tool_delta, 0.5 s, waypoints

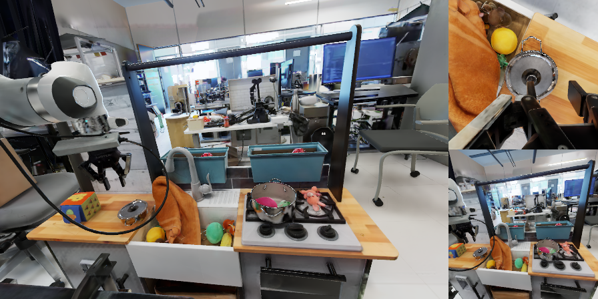R -373 268 492, 0 100 0, -96 0 -29, 42. Camera 423, -4 35 93, 99 11 0

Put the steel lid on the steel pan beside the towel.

R498498501500500499501
